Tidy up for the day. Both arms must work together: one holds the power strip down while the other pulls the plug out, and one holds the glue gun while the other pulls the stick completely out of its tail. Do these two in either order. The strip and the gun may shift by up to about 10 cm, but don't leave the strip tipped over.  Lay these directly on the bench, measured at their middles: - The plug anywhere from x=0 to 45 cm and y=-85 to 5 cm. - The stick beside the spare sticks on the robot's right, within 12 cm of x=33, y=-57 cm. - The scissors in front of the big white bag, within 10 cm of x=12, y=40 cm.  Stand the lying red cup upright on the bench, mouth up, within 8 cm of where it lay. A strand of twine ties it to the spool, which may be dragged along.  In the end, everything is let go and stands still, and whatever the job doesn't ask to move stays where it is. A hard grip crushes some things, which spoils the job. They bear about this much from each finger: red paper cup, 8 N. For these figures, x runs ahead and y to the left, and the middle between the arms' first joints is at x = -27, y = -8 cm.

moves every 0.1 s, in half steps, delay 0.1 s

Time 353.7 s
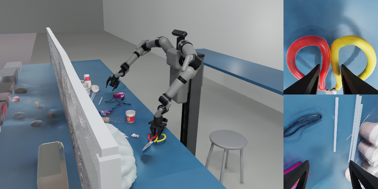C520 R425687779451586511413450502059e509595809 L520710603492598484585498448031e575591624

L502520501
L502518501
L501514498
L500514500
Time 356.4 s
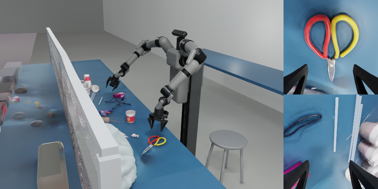C520 R425687779451586511413450502059e509595809 L520695603490598485584501446071e582582625

L511490504
L506500502
L506502502
L506500502
L506500502
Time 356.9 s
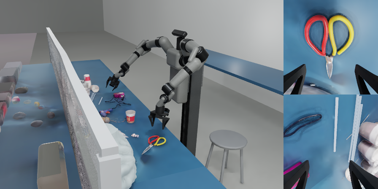C520 R425687779451586511413450502059e509595809 L522692603490598485584500446074e585580626

L503502503
hold
hold
hold
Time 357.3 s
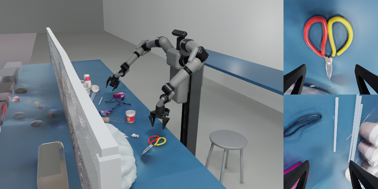C520 R425687779451586511413450502059e509595809 L522692603491598485584499446074e585580626

hold
hold
hold
hold
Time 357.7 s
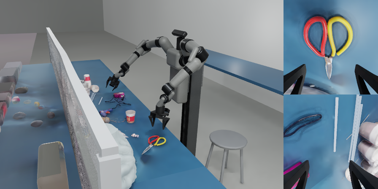C520 R425687779451586511413450502059e509595809 L522692603491598485584499446074e585580626

hold
hold
hold
hold
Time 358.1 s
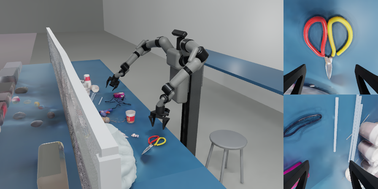C520 R425687779451586511413450502059e509595809 L522692603491598485584499446074e585580626

hold
hold
hold
hold
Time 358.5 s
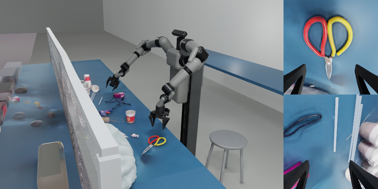C520 R425687779451586511413450502059e509595809 L522692603491598485584499446074e585580626

done
